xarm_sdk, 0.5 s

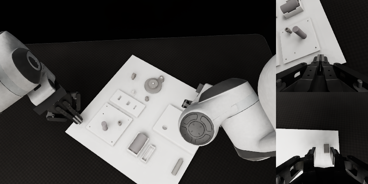R 504 -219 42, 51 -31 -80, -54 -84 -1, 32. L 483 194 38, -27 -47 -84, -57 78 -25, 1. Camera 156 5 771, 50 -1 -87, -2 -100 0
right.set_servo_cartesian([504.2, -218.8, 41.8, -179.4, -36.6, -32.8])
right.set_gripper_position(321)
left.set_servo_cartesian([483.0, 193.6, 37.7, -163.4, -29.0, -151.8])
left.set_gripper_position(12)

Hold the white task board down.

right.set_servo_cartesian([500.5, -213.1, 112.6, -179.7, -32.1, -32.7])
right.set_gripper_position(322)
left.set_servo_cartesian([482.7, 193.5, 22.4, -163.4, -29.0, -152.0])
left.set_gripper_position(0)
